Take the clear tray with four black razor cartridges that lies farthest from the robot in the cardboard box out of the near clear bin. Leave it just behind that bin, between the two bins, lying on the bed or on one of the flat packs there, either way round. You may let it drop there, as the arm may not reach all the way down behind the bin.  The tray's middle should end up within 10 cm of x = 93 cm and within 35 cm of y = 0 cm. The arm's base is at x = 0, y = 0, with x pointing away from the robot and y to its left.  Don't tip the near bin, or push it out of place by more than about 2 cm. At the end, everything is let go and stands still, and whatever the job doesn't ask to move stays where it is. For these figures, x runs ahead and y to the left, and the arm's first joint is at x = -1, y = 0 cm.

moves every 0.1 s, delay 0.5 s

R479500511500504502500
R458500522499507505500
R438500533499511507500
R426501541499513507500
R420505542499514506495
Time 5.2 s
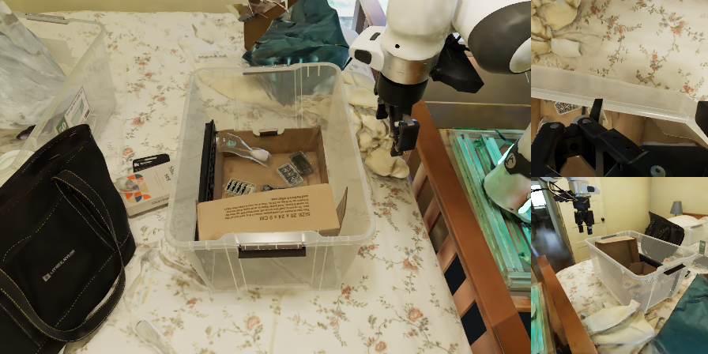C549 R558642395508599510513509401087e665540409

R418508541499514506495
R418513539499514506493
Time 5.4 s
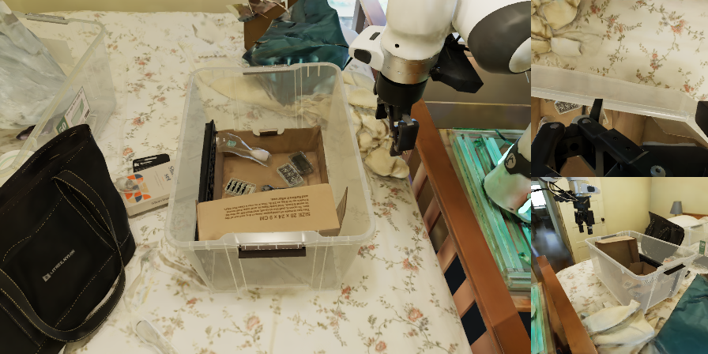C549 R556642396507599510512509401087e665540409

R418517538500514506500
R420524537500514506495
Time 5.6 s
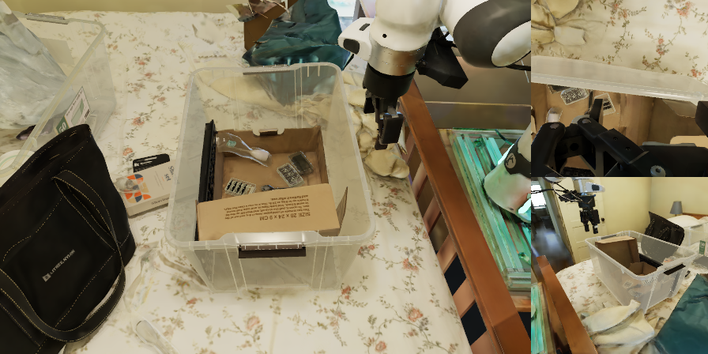C549 R549641400503600509507509401087e661539409

R422530536500514506500
R426539534500514507495
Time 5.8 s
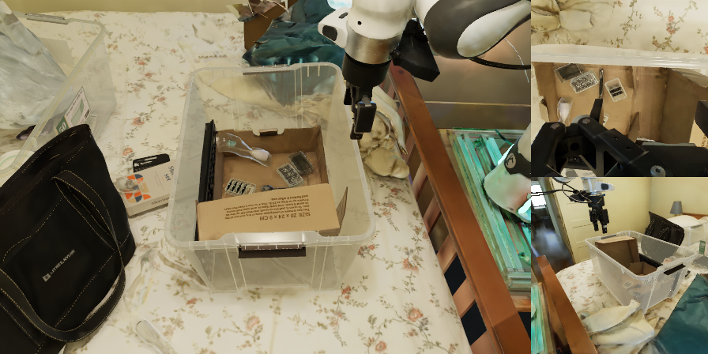C549 R541641405500600508502508400086e656539410

R429546532499514507500
R435555529499513507495
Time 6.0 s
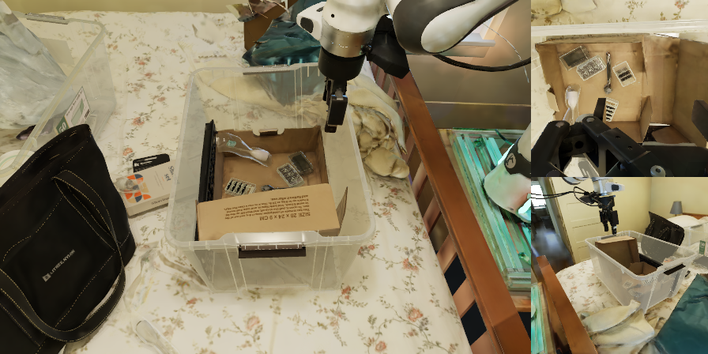C549 R528643412496600507493506400080e645540411

R440561526500513507500
R448568522500512507495
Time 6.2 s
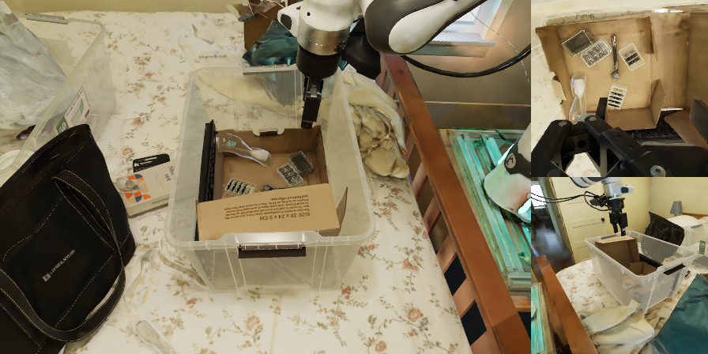C549 R518646417493600506486505401078e637541413

R454572519500511506500
R462574514500508504495
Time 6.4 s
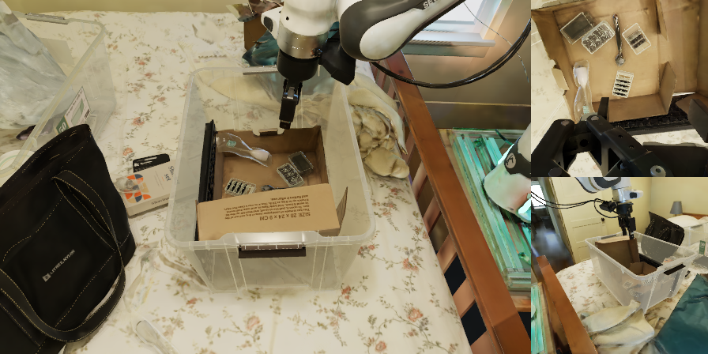C549 R509651422490599506480504402075e628544414

R467575512501505502500
R473567509502503502495
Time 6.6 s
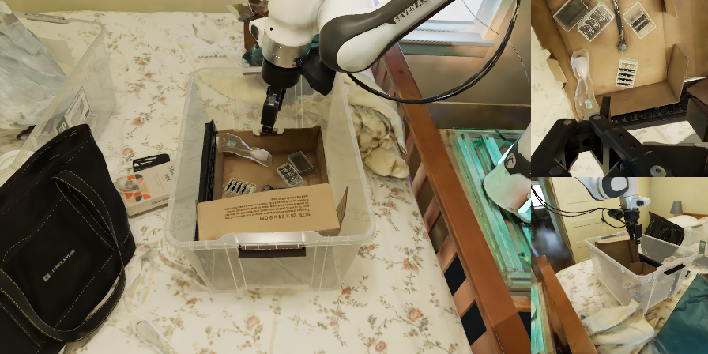C549 R501659425486599506473502404072e619547416

R476559507
R481538505
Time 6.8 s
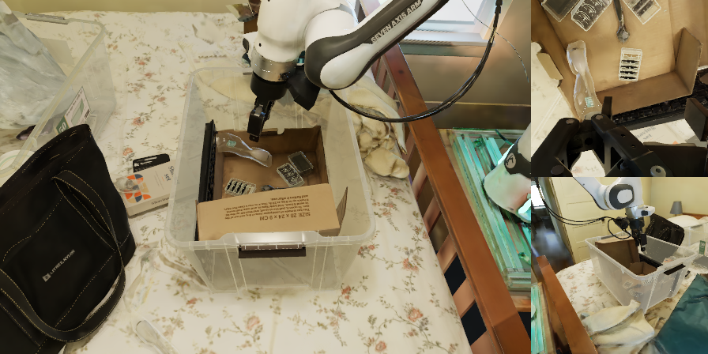C549 R495669428483598506468500405069e611552417

R485519504
R487505504
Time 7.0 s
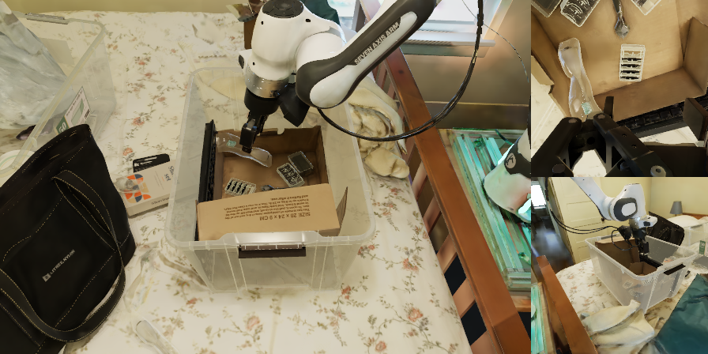C549 R491680430482598506464499407067e604557418

R489498504
R491497504
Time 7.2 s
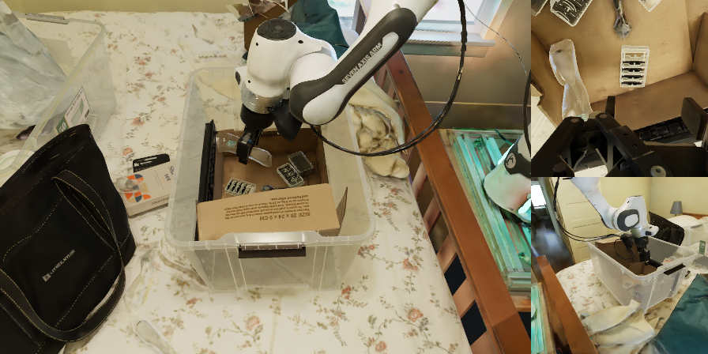C549 R489690431482598506463499407064e598562419

R493498504
R495500503
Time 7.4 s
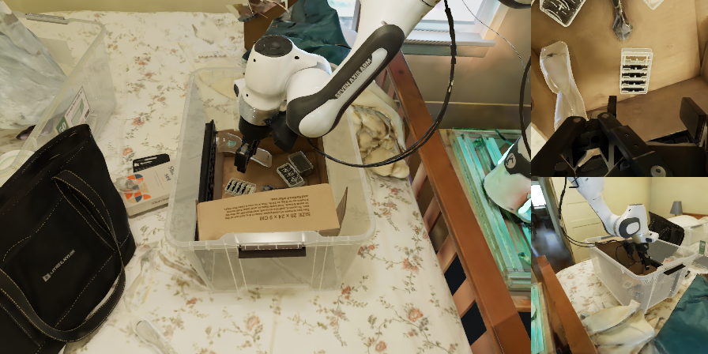C549 R487697431482598506463499407063e594566419

R497502502
R499503501
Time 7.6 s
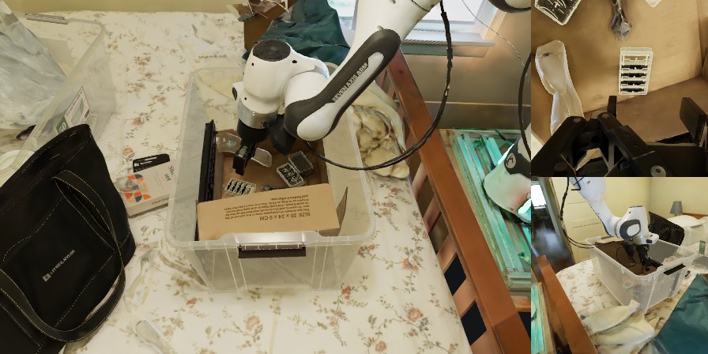C549 R486698431482598506463499407063e593567419

R500502501
hold
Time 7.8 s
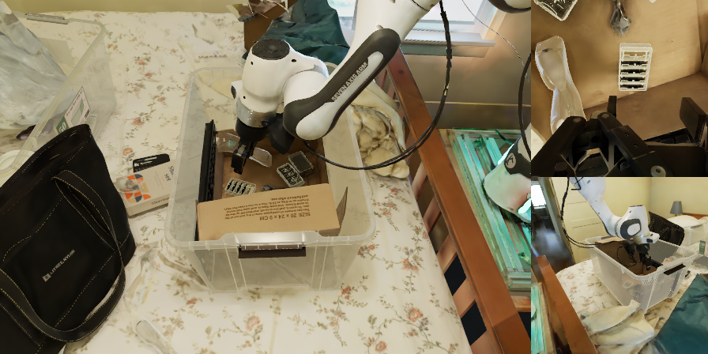C549 R485697431481598507463499407063e593567419

hold
hold
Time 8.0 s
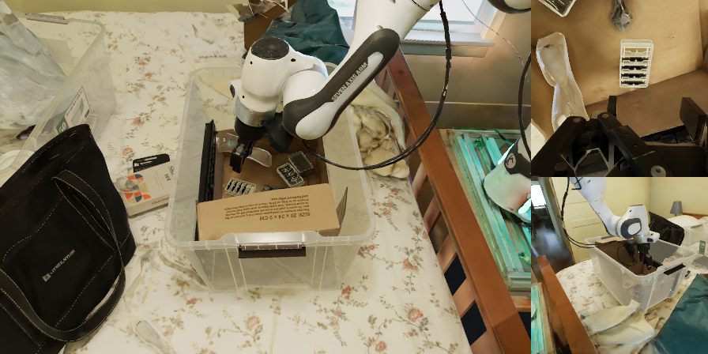C549 R485697431480598508462500407063e593567419

hold
hold
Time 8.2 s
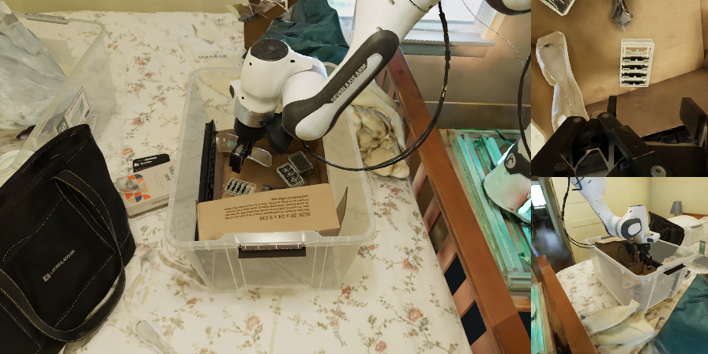C549 R484698432481598508462500407063e593568419

R500516501
R500533502499499499500
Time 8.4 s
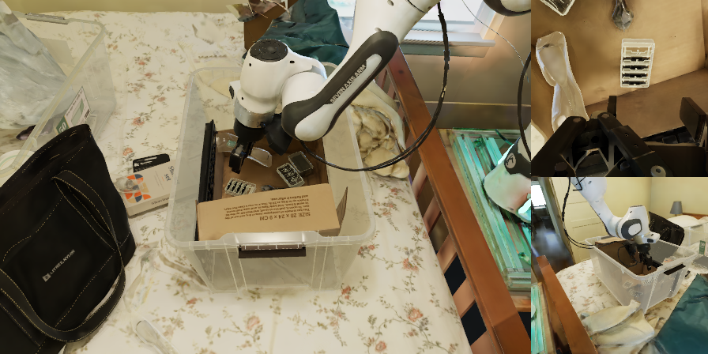C549 R484698432481598508462500407063e593568419

R498548503
R494558503
R492555504
R490550504
R490538503
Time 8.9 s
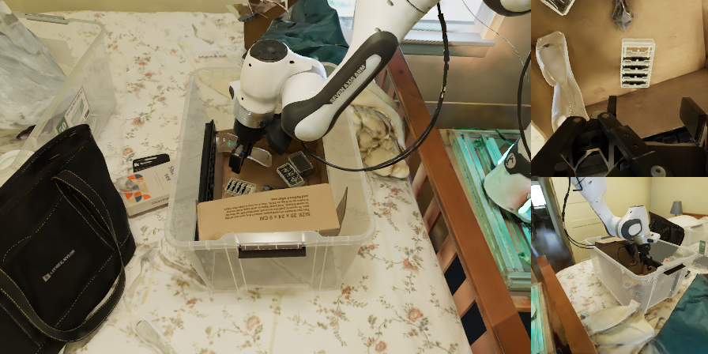C549 R484698432481598508462500407063e592568419

R490528502
R491520502
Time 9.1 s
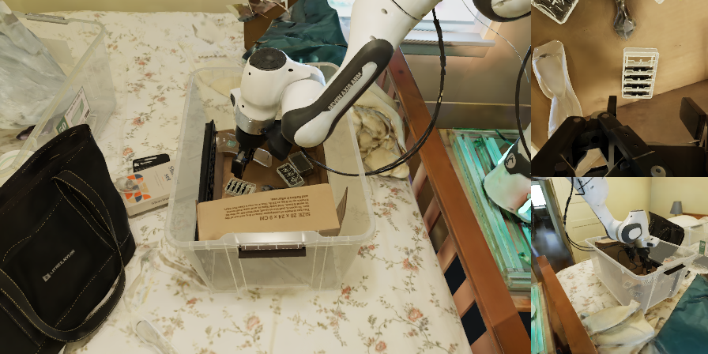C549 R486705432483598508462501407063e590572419

R492515502
R493509502
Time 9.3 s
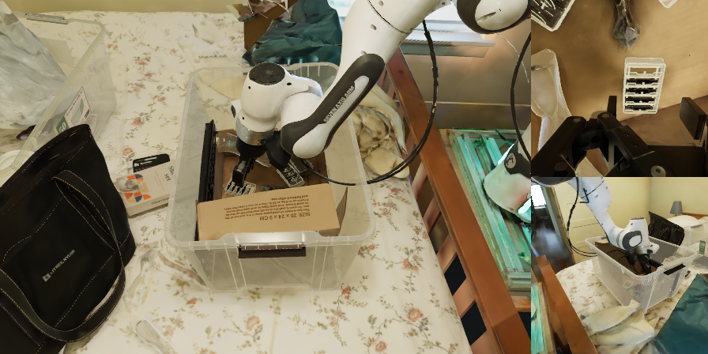C549 R486712432483598508462501407063e587576420

R494505501
R495502501
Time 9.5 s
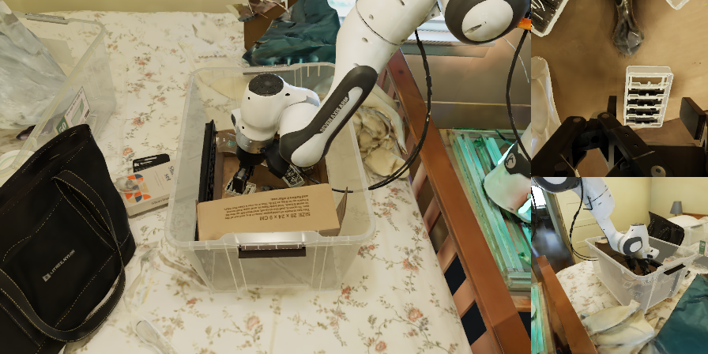C549 R485720432483598508462501407063e584581420

R495501501
R496500501
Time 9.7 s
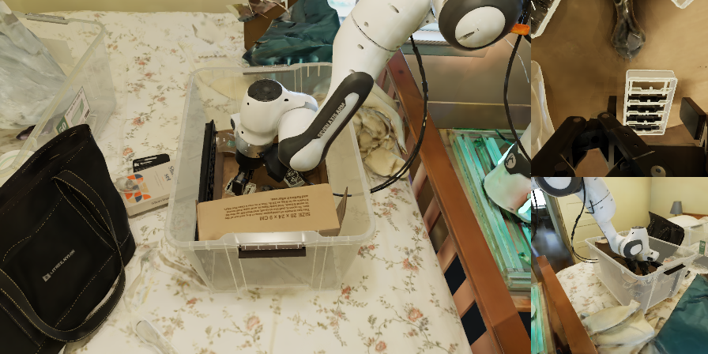C549 R485723432483598507462501407063e582584420

R496501501
R497501501
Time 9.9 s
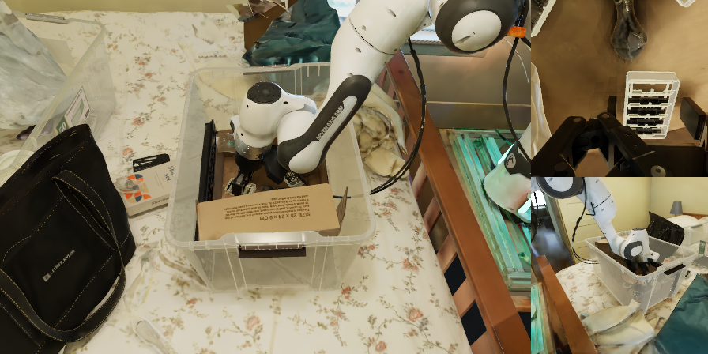C549 R484725433483598507462501407063e582585420

R498501501
hold
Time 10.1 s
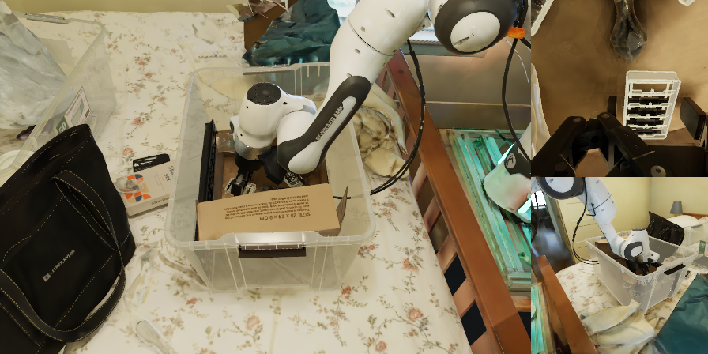C549 R484725433483598507462501407063e582585420

hold
hold
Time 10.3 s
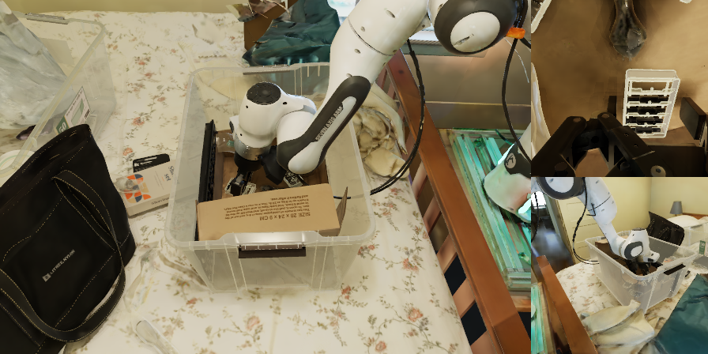C549 R484725433482598507462500407063e581585420

hold
R501499500500499500460
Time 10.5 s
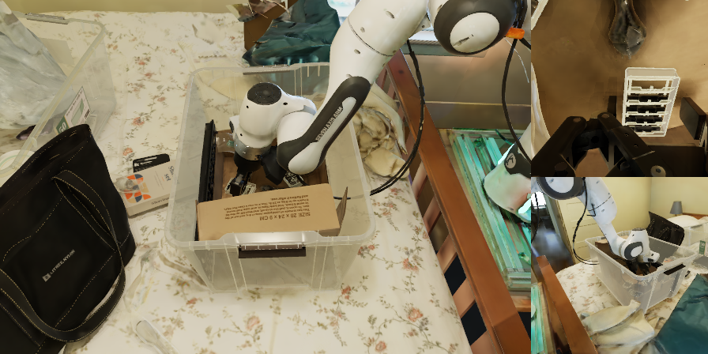C549 R483725433482598507463500407063e581585420

R501499500500499500460
R501499500500500500460
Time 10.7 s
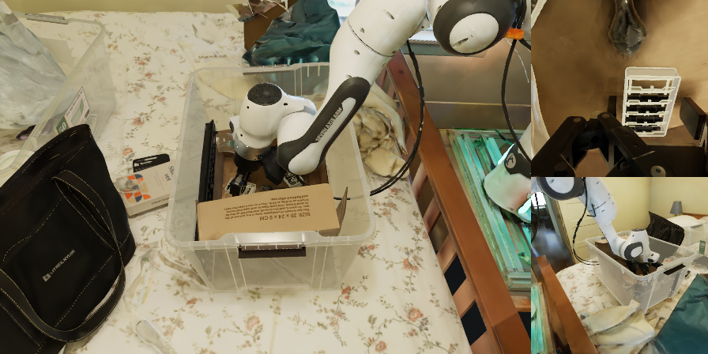C549 R483725433481598507463500407063e581586420

R501499500500500500460
R501499500500500500460
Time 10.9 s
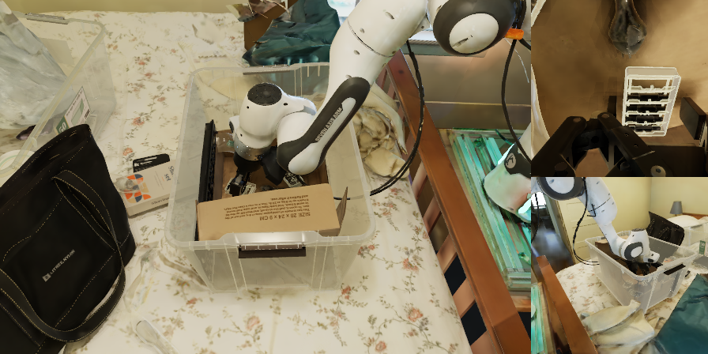C549 R483725433481598507463500407063e581586420

R501499500500500500460
R502490499500500500460
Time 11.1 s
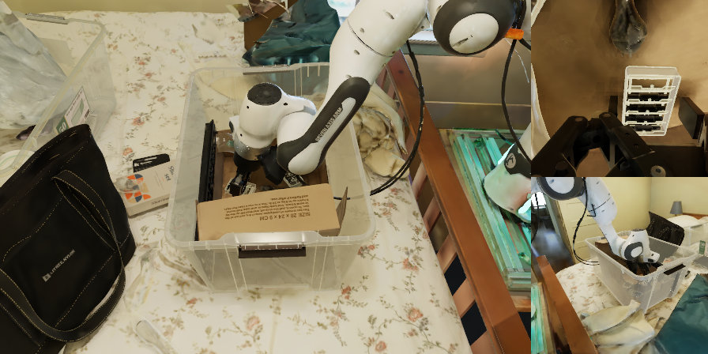C549 R483725433481598507463500407056e581586420

R502481499
R504464499
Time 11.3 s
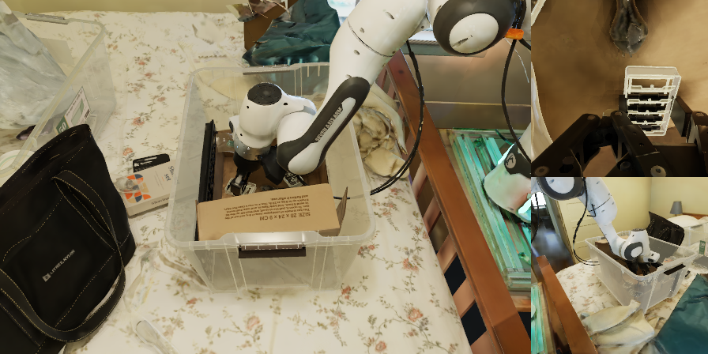C549 R483725433481598507463500407045e581586421

R506447498
R510431497
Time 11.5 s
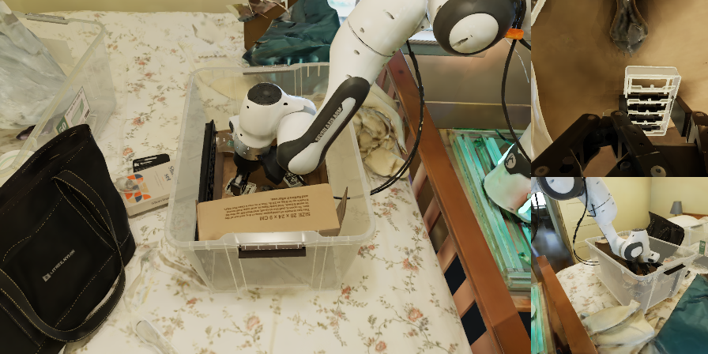C549 R483725433481598507463500407045e581586421

R515420496
R517413495499500497490
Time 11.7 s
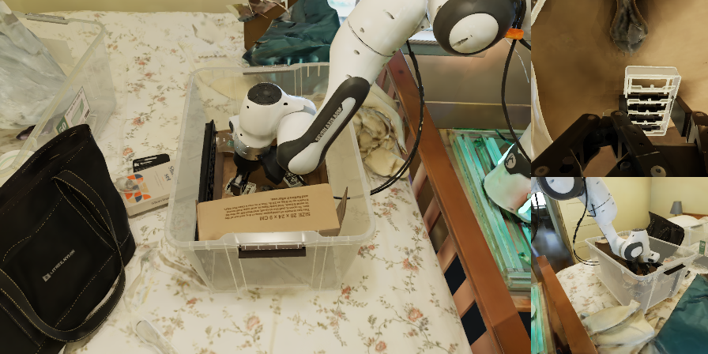C549 R483725433481598507463500407045e581586421

R519412494499500497490
R519414494499500498490
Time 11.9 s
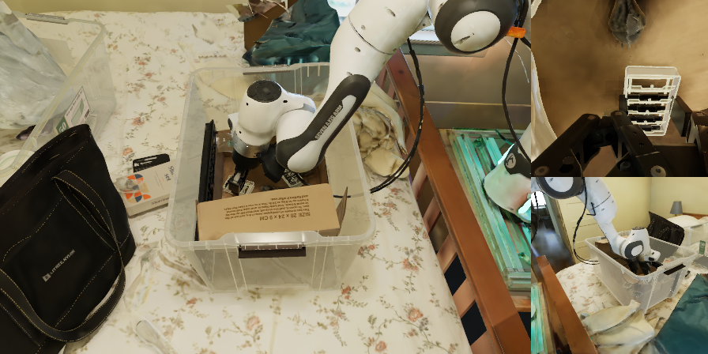C549 R481722433479598508463500407045e582584420

R518417493499499499490
R517420493499498501490
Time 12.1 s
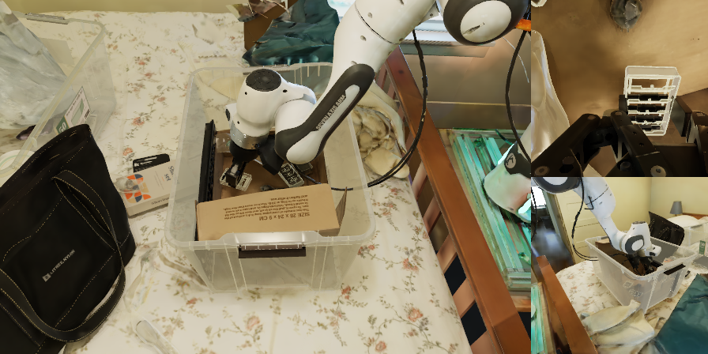C549 R480713434478597508463500407045e585579420

R516422493500498502490
R514423495500498503490
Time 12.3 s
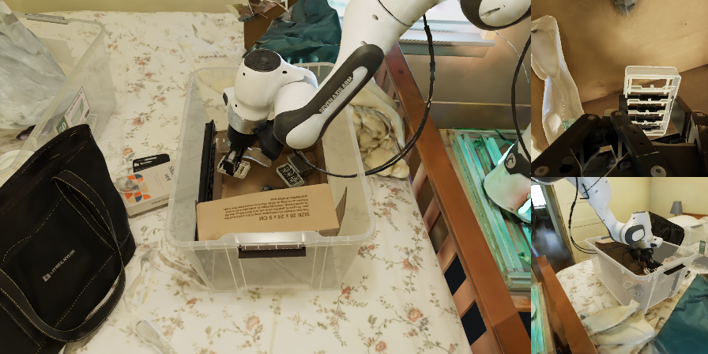C549 R479704434478597509463500407045e588574420

R512423496500498503490
R505425502500498503490
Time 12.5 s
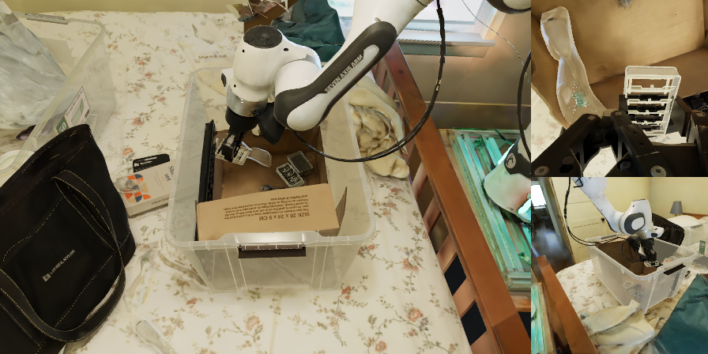C549 R479688434477597510464501407045e594566419

R499427507500498503490
R486435516500497504490
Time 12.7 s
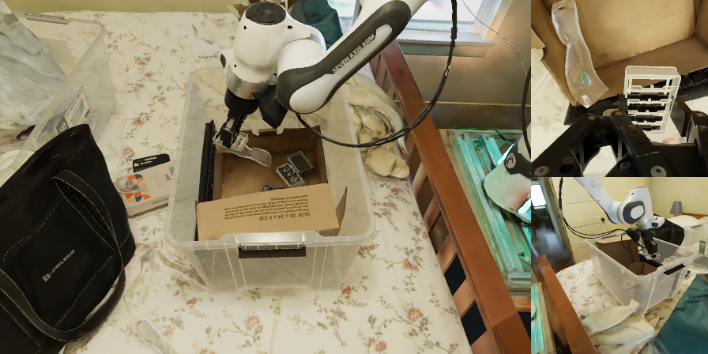C549 R479676434475596510465501406045e600561419

R474443524500497504490
R462461532499497504490
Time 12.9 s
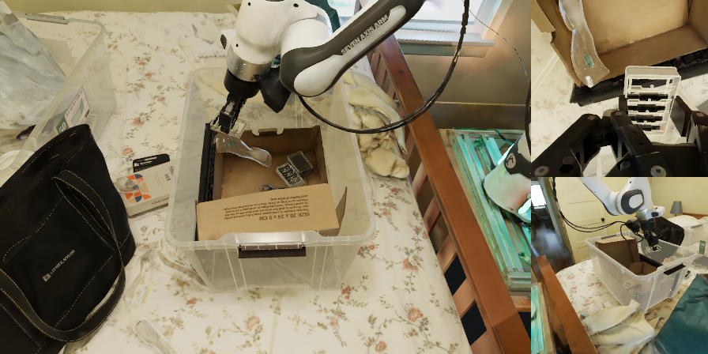C549 R478665434472595511466501406045e605556418

R452475536499497504490
R443491539498497504490
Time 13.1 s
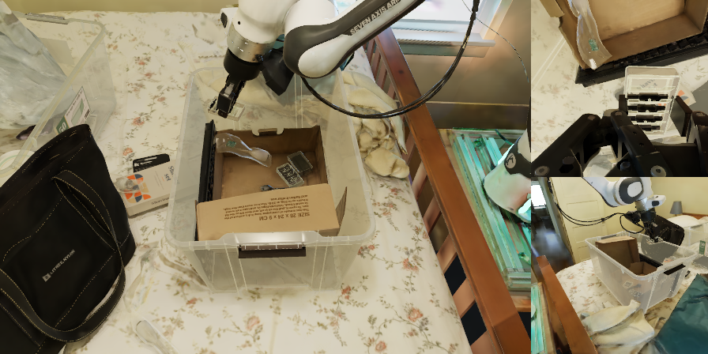C549 R478653435469594512467501406045e609553418

R436503541498497504490
R433513541498497504490
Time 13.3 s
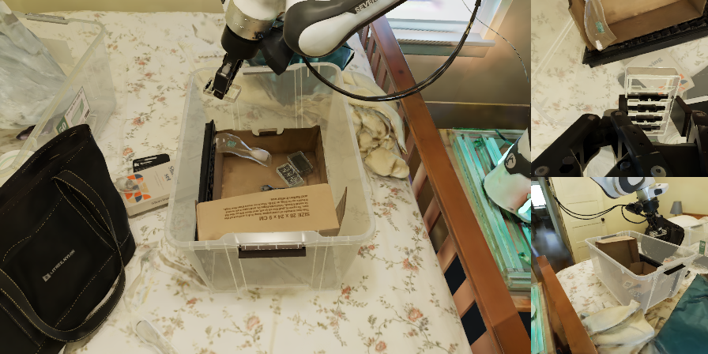C549 R475643439466593513468502405045e611551418

R431518541498497505490
R434529536498497504490
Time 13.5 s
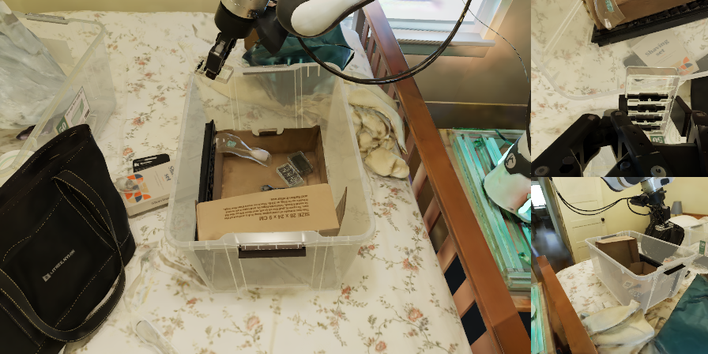C549 R471635445462592514469502405045e611552420

R436538533497497503490
R444549525496498502490
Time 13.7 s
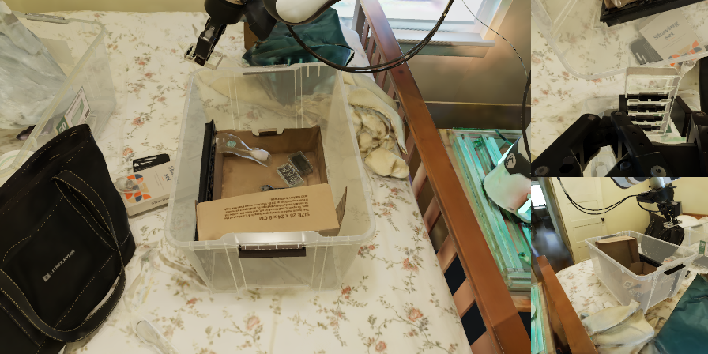C549 R464632452459590515470503405045e606555422

R450556518496498502490
R460553510496499502490
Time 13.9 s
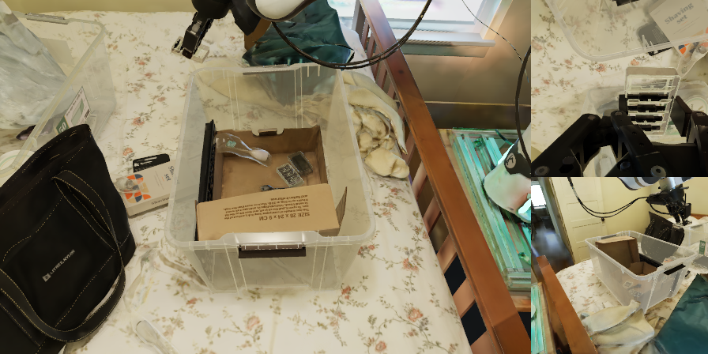C549 R458633458458589516471503404045e602560424

R468547504496499501490
R477528497496499501490
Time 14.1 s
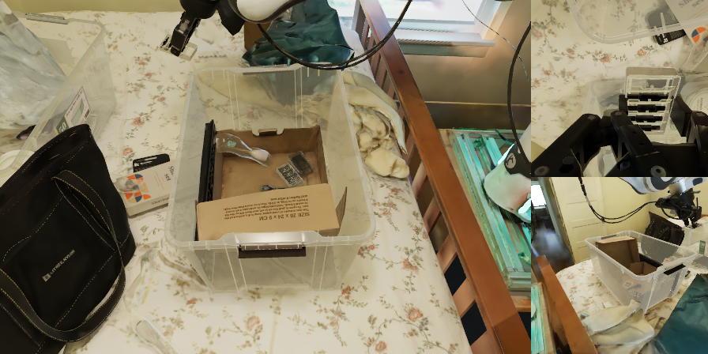C549 R449638467455588516472504404045e593570429

R484511494496499501490
R489499491496499501490
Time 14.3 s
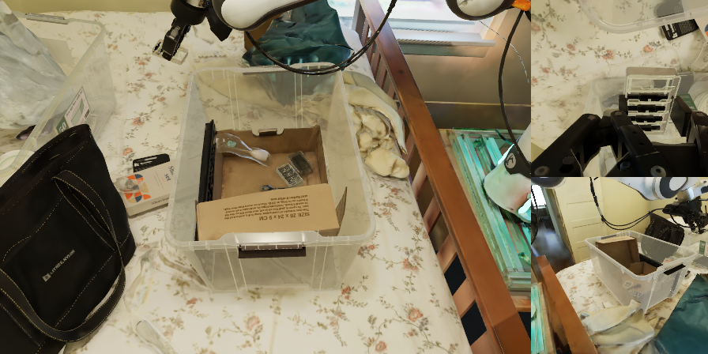C549 R442645472455588516472504404045e587580432

R493494490496498501490
R495494489496498501490
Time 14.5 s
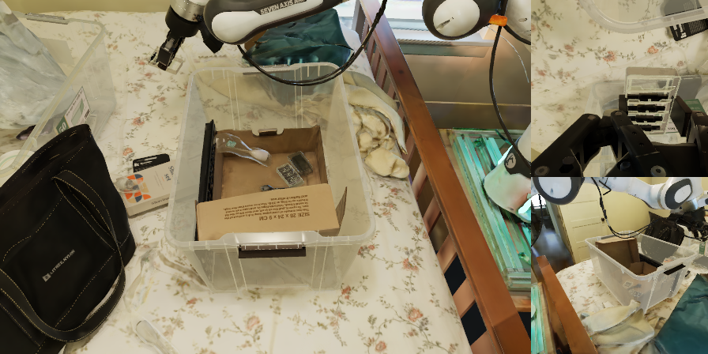C549 R438655475455588516472503404045e582589434

R496495491497499501490
R497498495
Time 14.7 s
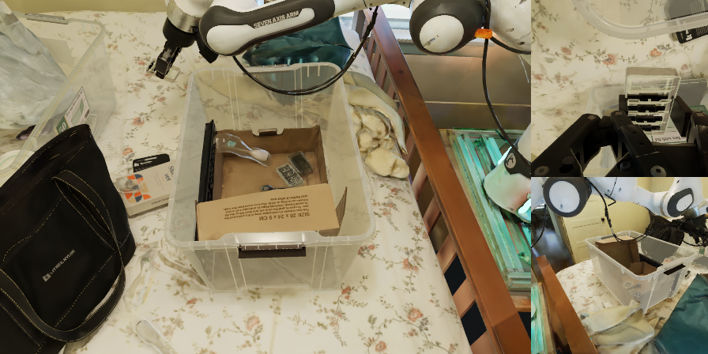C549 R435661476455588516472503404045e580596435

R499500498
hold
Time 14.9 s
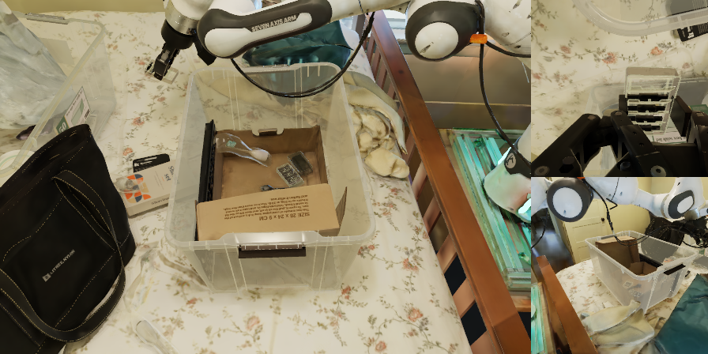C549 R434661476454588516472503404045e579599435

hold
hold
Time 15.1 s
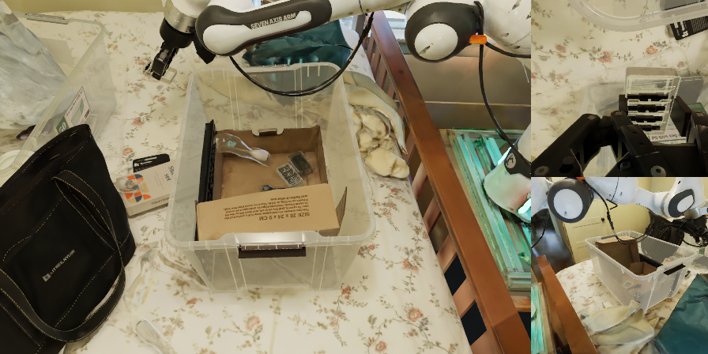C549 R433660475454588514473501404045e579600435

hold
hold
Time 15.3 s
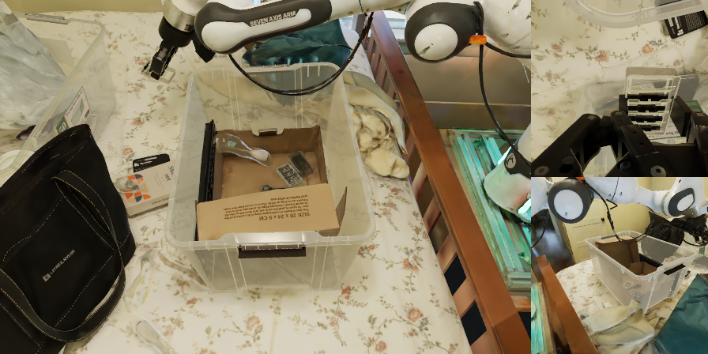C549 R433659474454588513473500404045e579600435

hold
hold
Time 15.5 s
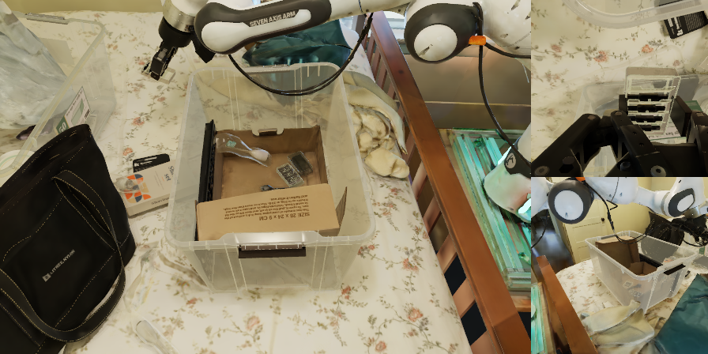C549 R433660474454588513473500404045e579600435

hold
hold
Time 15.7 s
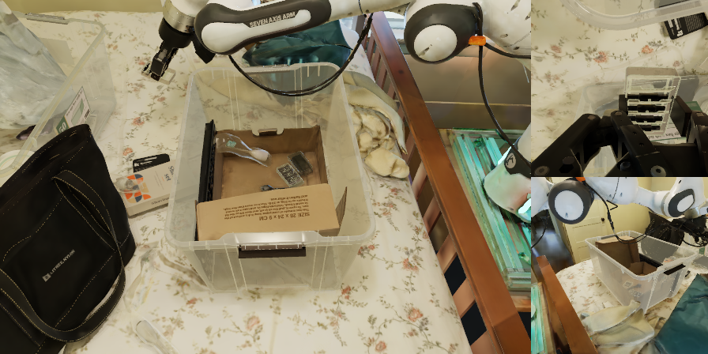C549 R433660474454588512473500404045e579600435

R500499501500500500520
R500500501500500500520
R500500501500500500520
R500500501500500500515
R500500501500500500506
hold
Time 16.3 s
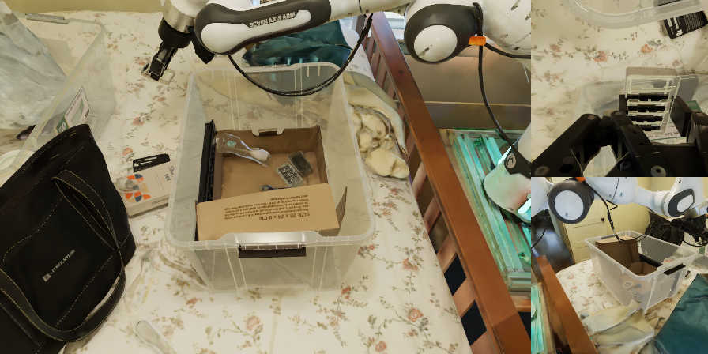C549 R433660474453588513473500404045e579600434

hold
hold
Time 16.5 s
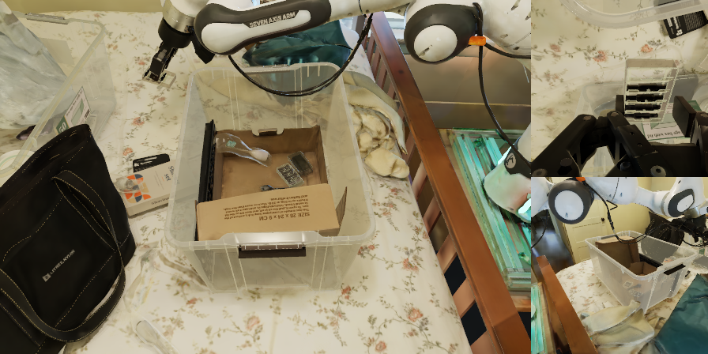C549 R433660474453588513473500404055e579600434

hold
hold
